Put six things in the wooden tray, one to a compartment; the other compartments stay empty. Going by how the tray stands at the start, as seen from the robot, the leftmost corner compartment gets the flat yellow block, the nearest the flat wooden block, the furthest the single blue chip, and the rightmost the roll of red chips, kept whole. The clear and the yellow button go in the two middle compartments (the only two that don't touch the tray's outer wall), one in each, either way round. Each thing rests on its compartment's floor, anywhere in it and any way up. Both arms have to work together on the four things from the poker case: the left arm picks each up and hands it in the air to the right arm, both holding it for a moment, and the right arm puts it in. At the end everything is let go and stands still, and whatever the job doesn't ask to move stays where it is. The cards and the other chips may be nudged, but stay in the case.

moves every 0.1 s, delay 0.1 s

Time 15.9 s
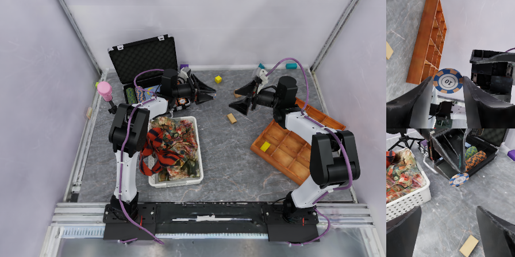C561 R533686391407508536537507593070 L519697403594518528516402509037

R488484489507490505500 L507450469507515486490
R492490492504493503500 L503460480507510491490
R493494494503495502500 L502466486507506494490
R494496495502496501500 L502471489507504496490
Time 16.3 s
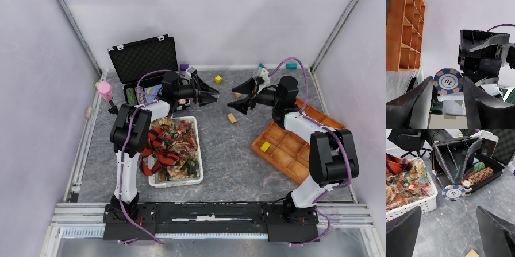C561 R531681389404502529529502596070 L521690396598506517504400508037

R494498496501497501500 L502474490507504497490
R495499497 L502474491507503497490
R495499497 L502476492506503497490
R497500498 L502482495505502498490
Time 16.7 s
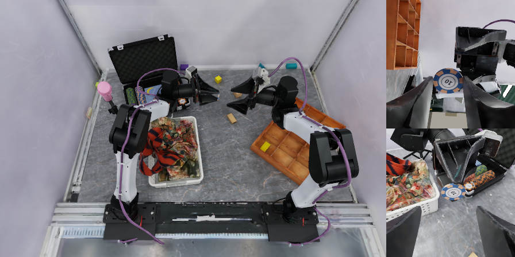C561 R530681388404501527527501596070 L522687395599504515503400505037

L501492498
hold
L500503503
L500502503
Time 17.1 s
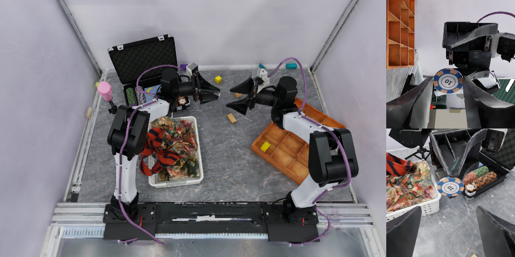C561 R529680388403500526526501597070 L522683393599501513501400502037

L500502503
L500502503
L500502503
L500502503
L500502503
L500503503
L500504502
L500504502
L500505502
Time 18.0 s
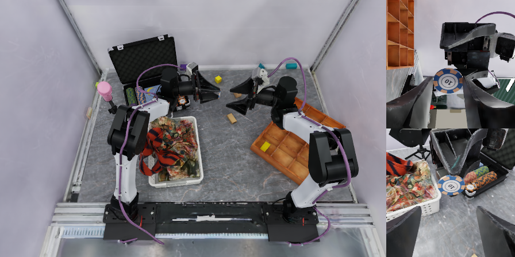C561 R529681388403500526526501597070 L522682393599501513501400501037

L500504502
L500504502
L500503502
L500503502
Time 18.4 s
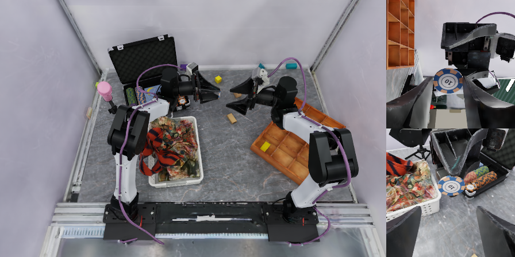C561 R529681388403500526526501597070 L522682393599501513501400501037

L500502501
hold
R498500502
R495500504
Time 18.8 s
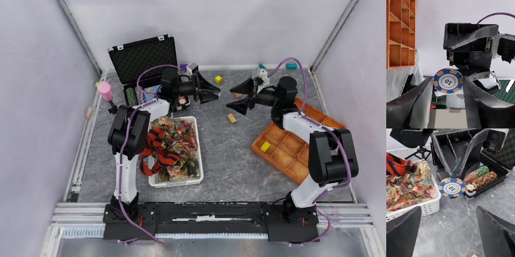C561 R529681388403500526526501597070 L522683393599502513501400502037

R488500507
R481499510
R477495513
R477490516503502500500
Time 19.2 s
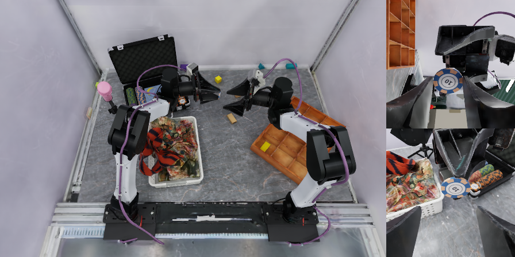C561 R526683387403501524524504597070 L522683393599502513501400502037

R483488514503503500500
R489489512502503500500
R495491510502503500500
R498492510502503500500
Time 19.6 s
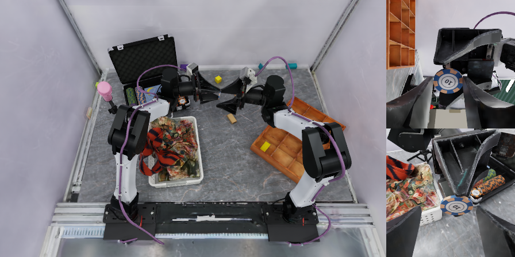C561 R520683389403501523523503597070 L522683393599502513501400502037

R499492509502502500500
R499491508502502500500
R499491507502502500500
R499490507503502501500
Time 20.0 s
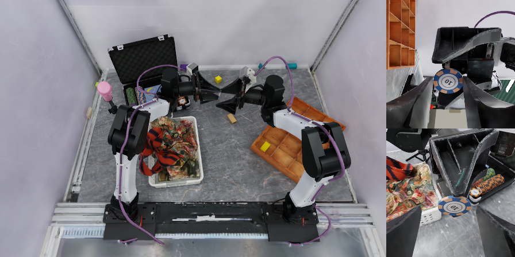C561 R520683390403502524524504597070 L522683393599502513501400502037

R499491506503501501460
R500495504502501500460
R500497502501500500467
R500498500501500500490
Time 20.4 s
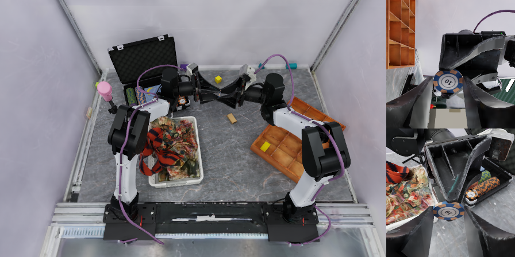C561 R520681391403501526526502597037 L522683393599502513501400502037

R500498500501500500490
R500498500501500500490
R500498500
hold
hold
R500498500
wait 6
L500500500500500500524
L500500500500500500524
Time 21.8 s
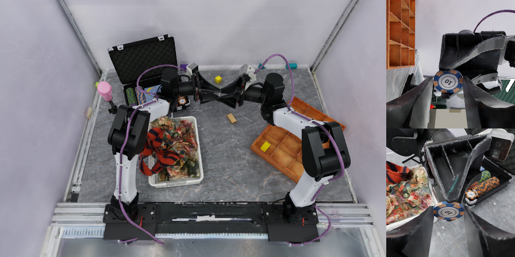C561 R520681391403501526526502597037 L522683393599502513501400502039

L500500500500500500521
hold
hold
hold
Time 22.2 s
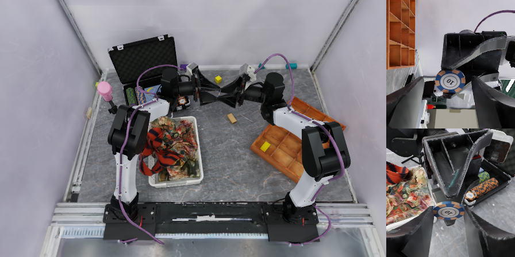C561 R520681392403501526526501597037 L522683393599502513501400502061

hold
R503501498 L495500501
R506501497 L490500502
R515503500497502500490 L482502511501497501500
R523504504495504500490 L475504517502494502500
R533510518488510499490 L471508532505487506500
R540516530481515499490 L471512543507481510500
R544522543473521498490 L474515551509475515500
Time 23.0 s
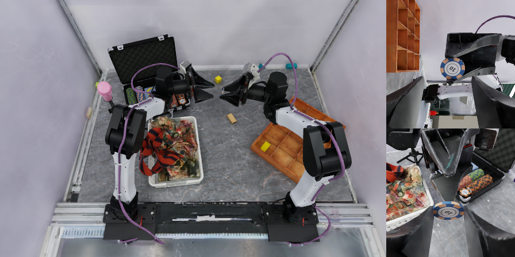C561 R525681395405502531531503595037 L515685399598504520504400499061

R545526554467526498490 L476515556512471519500
R550536558462530498490 L471517556513470525500
R554546554458532498490 L465518555512470529500
R560550546457533498490 L457517550511472533500
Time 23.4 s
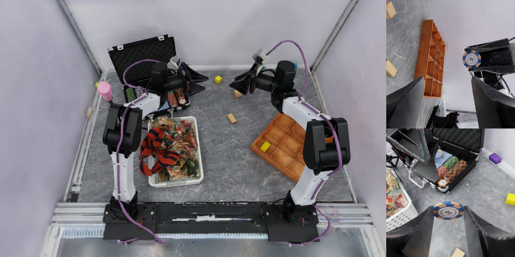C561 R537683411414512550551521583037 L508691415587517546522403493061

R563549539457533497490 L451515545510473535500
R567547530458533497490 L445514535508476538500
R569547523458533496490 L441513528506478540500
R572549512458534496490 L436510519504482542500
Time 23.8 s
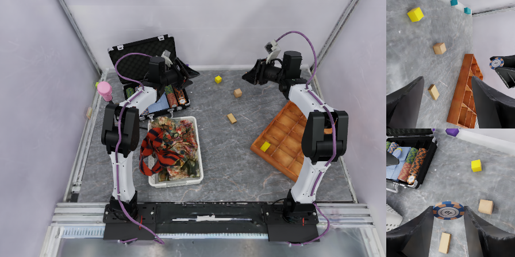C561 R554691425433533567574542553037 L496698428565537567553416495061

R573550504458534496490 L432507514503484543500
R574551492458534496490 L429506506501487544500
R575549485458534495490 L427505499499488544500
R575548475458533494490 L426505492496491544500
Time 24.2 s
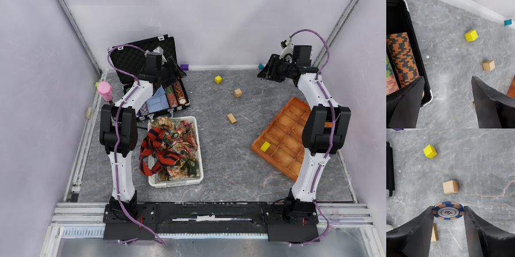C561 R577701430461561569588548507037 L476705433531558575585447505061

R575548467458533494490 L426503487494492544500
R574548456458533493490 L430505489494494541500
R572548447457533493490 L435508491493495537500
R566545442459530492490 L448514500495497528500
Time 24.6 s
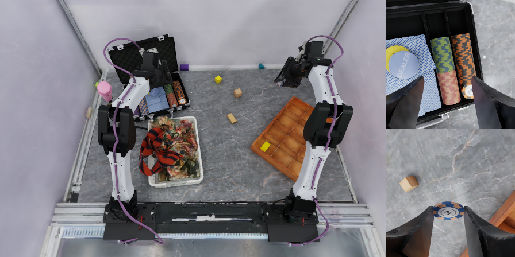C561 R599710425485583554587537467037 L458710430503570571598483512061

R561541440461528493490 L459520508496498520500
R546533445467522494490 L473524513497499512500
R534526453473517496490 L482527513497499507500
R519518465481511498490 L490516510499499504500
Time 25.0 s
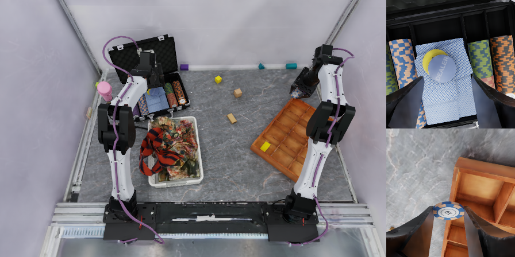C561 R613718415500594533579520443037 L449715432492572569599498513061

R511513475487508499490 L495502508
R505510482491505500490 L497493508503499501500
R504509486493504501490 L498492508504499501500
R503509487493504501490 L498492508504499500500
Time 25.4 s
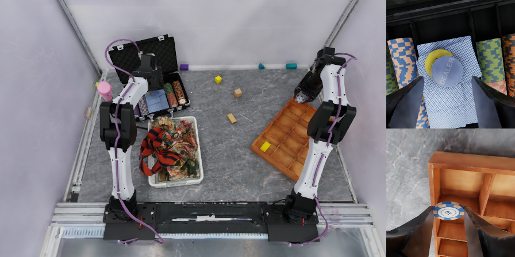C561 R617719411504597525577513437037 L448719432490574567599501513061

R503509487493503501490 L498494507503499500500
R502509489494503501490 L498495506
R501508492495502501490 L498496504
R501506495497501501490 L498499502
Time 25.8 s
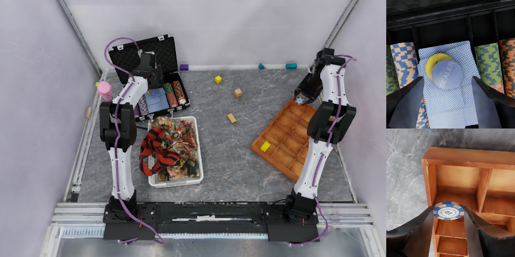C561 R616720409504598521575511435037 L448717434490572569599501513061

R501504497 L498502500
R502501499 L499503499
L500503499
L501503499
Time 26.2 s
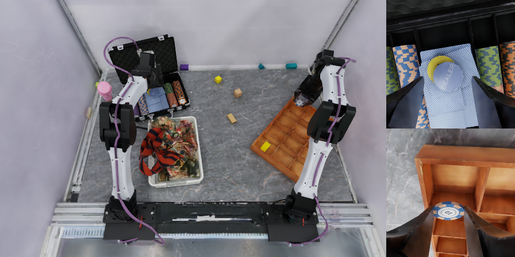C561 R617722407504598519575510434037 L447717434490571569599501514061

L501503499
L501503499
L501502499
L501502499
hold
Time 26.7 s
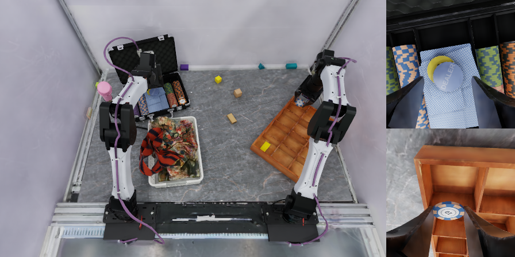C561 R617722407504598519575510434037 L447717434490572569599501514061

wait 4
R499499502
R499498502
R500498502
R500499502 L500503499
R501501502 L499505499
R501506502 L500509499
R501511502 L500514499
R501520500 L500521498
R501524500 L500526497
R502526502 L500526497
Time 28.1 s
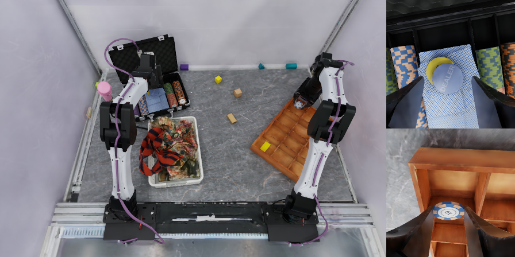C561 R617727406503599517575509434037 L447719434490571569599501514061

R502522505504500499490 L500523498
R503516506505500499490 L500517499
R503512506505500499490 L500513499
R503504506505500499490 L500510499
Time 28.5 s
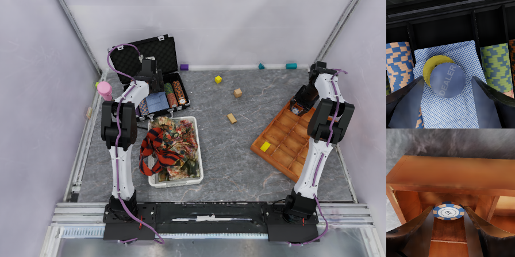C561 R616737405503599515574508434037 L447725434490572569599501514061

R503499507505500499490 L500508498
R503495505504500499490 L500507498
R503494505504500499490 L500507497
R503494505504500499490 L499507497
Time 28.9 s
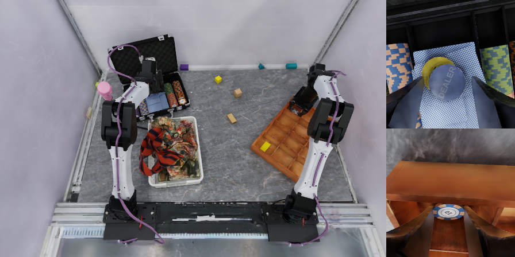C561 R616739405503599516575508434037 L447726434490571570599501514061

R503494505504500499490 L500507496
R503494505504500499490 L500506496
R503494505504500499490 L500503498
R502495504503500499490
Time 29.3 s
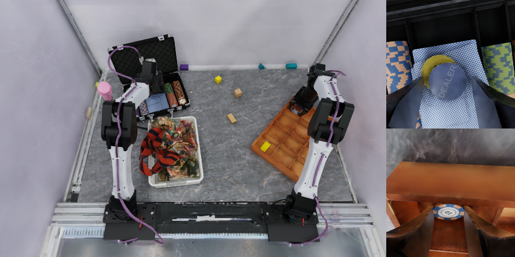C561 R616739406503599517574509434037 L447727434490572569599501514061

R501495502
R500495500
R500496498
R499496497
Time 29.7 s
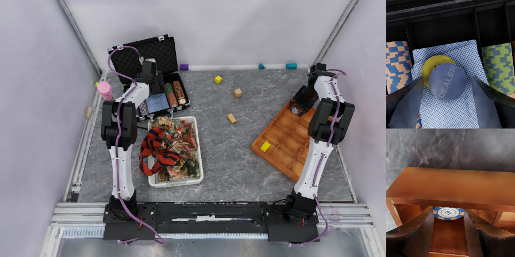C561 R617739407504598520574510434037 L447727434489571569599501514061

R499496497
R499497498
R499498498
R499500497
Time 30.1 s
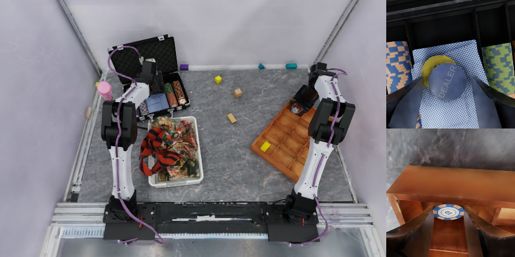C561 R617738407504598520575511434037 L447727434489571569599501514061

R499500497
R499500498
hold
hold
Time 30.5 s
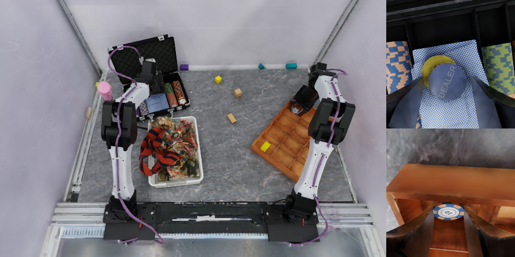C561 R617738407504598519575510434037 L447727434489571569599501514061

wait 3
R500500502
hold
hold
R501500502501500500514 L500501499500500500477
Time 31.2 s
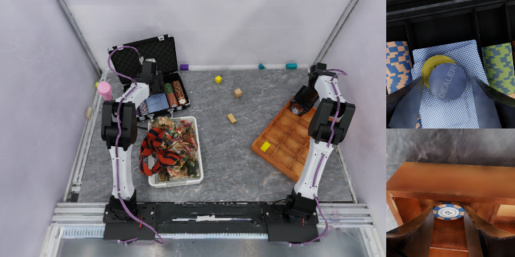C561 R617738406504598519575510434037 L447727434489571569599501514061

R501500502501500500512 L500501499500500500477
R501500502501500500511 L501501499500500500482
L501501499499501500490
L501501499499501500490
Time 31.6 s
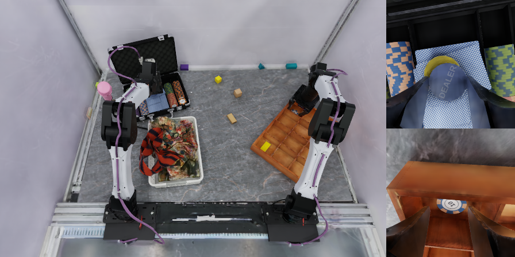C561 R617737406503598519575510434049 L446727434488571569599502515048

L500501499499501500490
R501495501 L501497499
R501488501 L501494499
R500472501 L502485499
R498458501500499500500 L502476498
R489450505504496502532 L505462492499500499490
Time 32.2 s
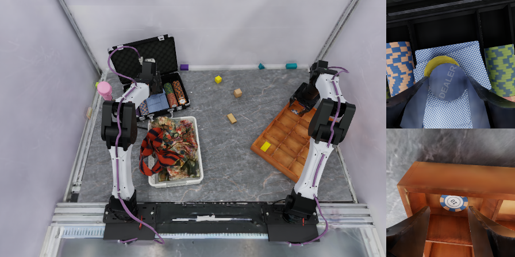C561 R617733408504598521575511434049 L446727434488571569599502515048

R479449509507492504532 L507449489
R462459515512486508523 L515439487504499495490
R447464525518480510500 L524429490509499490490
R433468532524475512500 L541428498515499482490
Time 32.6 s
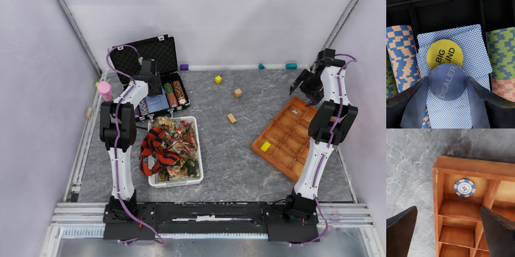C561 R615719413502595531578518440081 L447724428489576564599502515048

R426471537529472512500 L552434502517499476490
R426474534532470512500 L560449504517499470490
R428473534534470512500 L565459508517500466490
R429471528536469511500 L567460508516500462490
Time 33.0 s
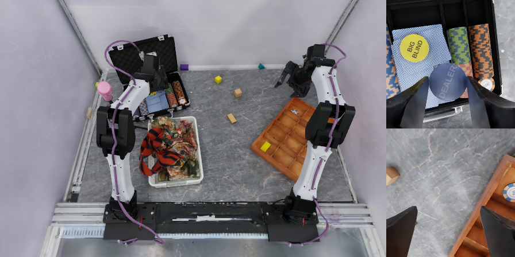C561 R593712420480584551587539470081 L462712426505571571597478515048

R428467525537469511500 L569453509517501460490
R427465516538467510500 L569443505518502458490
R426462510539467509500 L570436502518504457490
R428462500539466509500 L568434496517506457490
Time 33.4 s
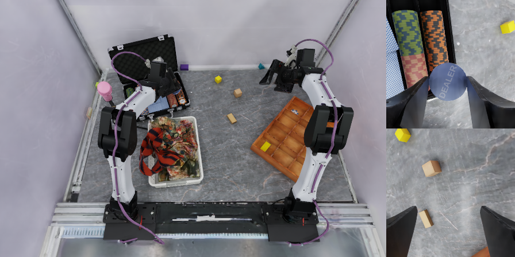C561 R577707423460567563587550502081 L477713424524564573586451514048

R429461493539466508500 L567433492515507457490
R431460484539465508500 L564434484513509457490
R433460476540465507500 L562433479511511457490
R436461466540465506500 L559431471509513458490
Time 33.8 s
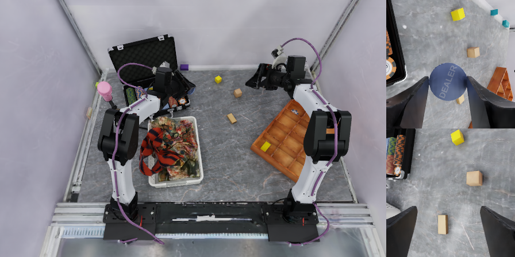C561 R559699420438543565577549541081 L495708419547549574564424510048

R439462459540465506500 L556429466508515458490
R443461451540465505500 L550428458507517459490
R446462445540465505500 L546428453506519460490
R453466442537467504500 L538431453505518464490
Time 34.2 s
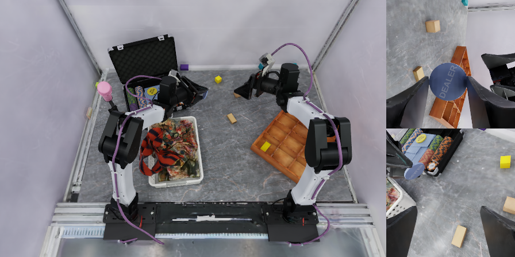C561 R542691408418521553557534574081 L509702408568532566536407509048

R459469442535469504500 L533432456505518467490
R469477453528475503500 L524437465507514474490
R477484462522481502500 L517442473508511479490
R485492476514487501500 L510450483509507485490
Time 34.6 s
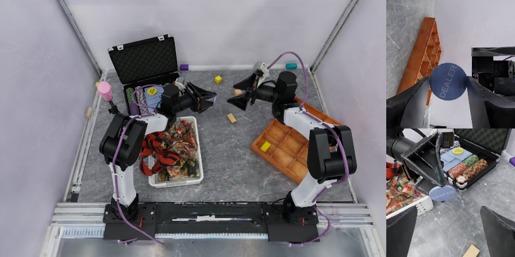C561 R532682394406504535535511593081 L518695397582516555513401511048

R491499484508492501500 L506455489510505489490
R493503489504494501500 L504460493510503492490
R494506491502496500500 L504464494510502493490
R495507492500496500500 L503466495509501494490
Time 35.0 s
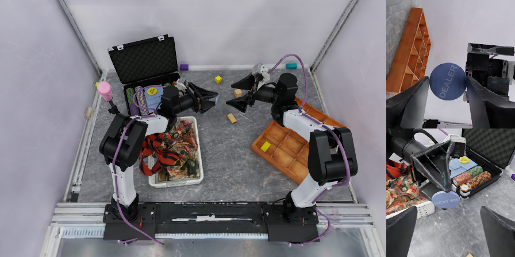C561 R530679391404501529529502596081 L519692394585511552506401510048

R495508492500496500500 L503467496509501495490
R495507493499497500500 L503470496509501495490
R496505495 L502478498507501497490
R498503498 L501489500504500498490
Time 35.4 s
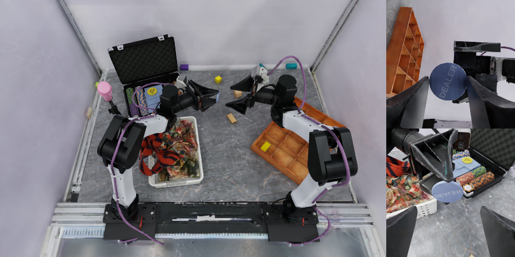C561 R529680389404500527527501596081 L520685393586504551502400504048

R500502500 L501498502
R501502501 L500500503
R501502501 L501501503
R501502501 L501502503
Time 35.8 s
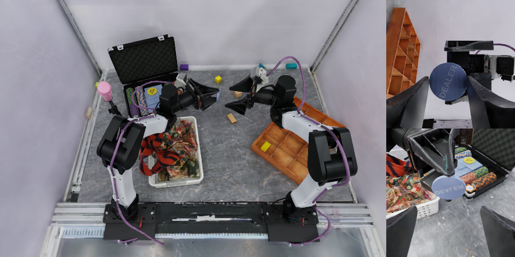C561 R529680389403500526526501597081 L520683393586502551501400501048

R501502501 L500501503
R501502501 L500501502
R501502501 L501501502
R501501501 L500501502
L500502502
L500503502
L500503501
L500504501
L500504501
L500503501
L500503501
L500503501
R497501502 L500503500
R494501503 L500503500
R487501506 L500503500
R480501508 L500502500
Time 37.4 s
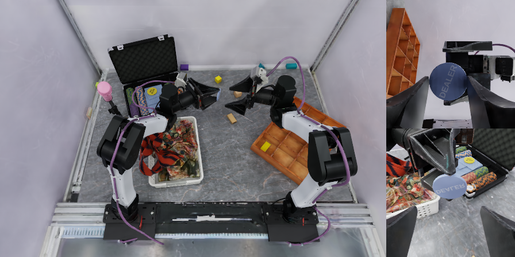C561 R529680388403500526526501597081 L520683393586502551501400501048

R473500510
R472497512
R478495512
R484495511
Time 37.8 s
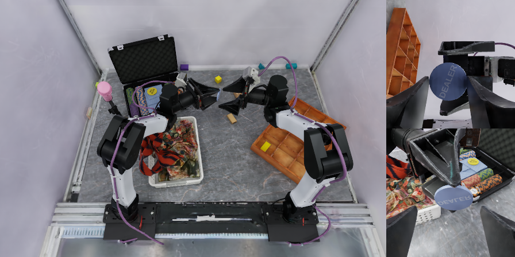C561 R522682389403501524524502597081 L520683393586502551501400502048

R491496509
R494496508
R495496507
R495495506
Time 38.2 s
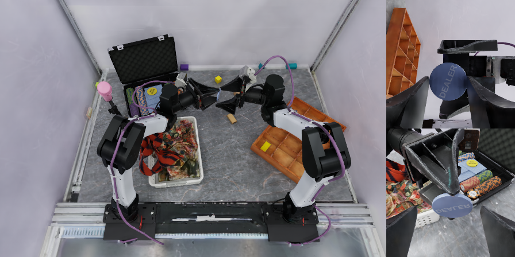C561 R520682390403501525525502597081 L520683393586502551501400502048

R495496506
R495496505
R496496504501500500460
R497498502501500500460
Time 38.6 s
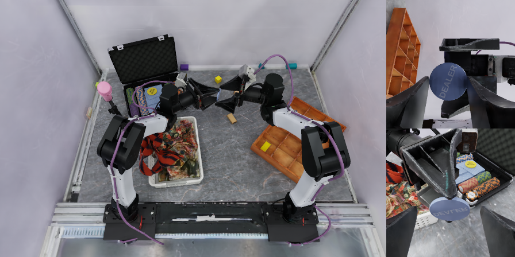C561 R519681391403501525525502597076 L520683393586502551501400502048

R499499501500500500467
R500500500500500500490
R500500500500500500491
R500500500500500500491
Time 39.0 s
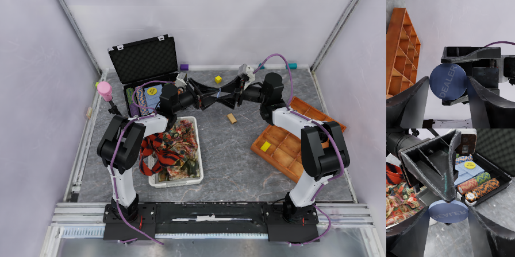C561 R519681392403501526526501597048 L520683393586502551501400502048

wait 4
L500500500500501500517
L500500500500500500517
L500500500500500500514
hold
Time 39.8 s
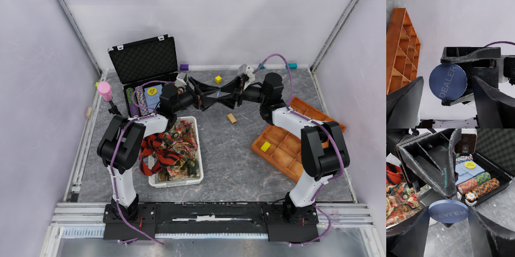C561 R519681392403501526526502597048 L520683393586502551501400502063

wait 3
R503500500 L496500501
R506500499 L493500502
R514501500498502500490 L485501508500499502500
R523503502497503500490 L478503513501498503500
R533508511490509499490 L469506525502494508500
R542512520484514498490 L465508534505490512500
R547518528476520497490 L466510543507487518500
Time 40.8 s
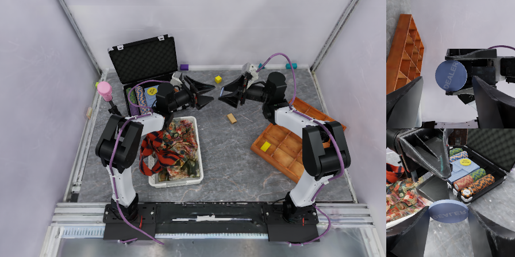C561 R524682394405502530530505595048 L514685397584505555504400503063

R549519535472524497490 L468514549508484523500
R552519537469527496490 L466519551508482528500
R556526536466529496490 L462527552506481532500
R560534529464530495490 L455534548503481535500
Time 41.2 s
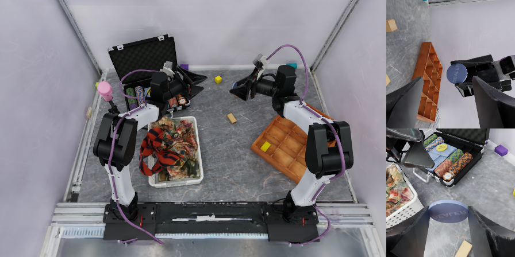C561 R537685405414514549551523583048 L506685411574514566522403496063

R563538522462530495490 L451535544502482537500
R565538513462530495490 L446534537500484539500
R566537507463530495490 L444533532499486540500
R567536498463530494490 L441532525497488541500
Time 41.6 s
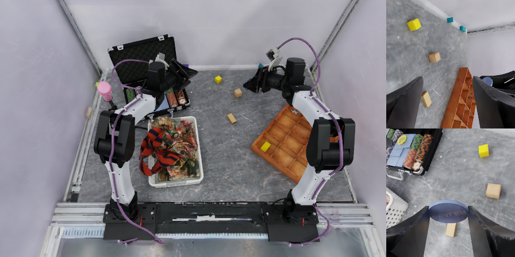C561 R555693415432536564573542554048 L494691424554531578552414499063

R568536491463530494490 L439532520495490541500
R568535482463530494490 L436533513493492541500
R568535475463529494490 L434532509492493541500
R568535466462529493490 L433531502490495541500
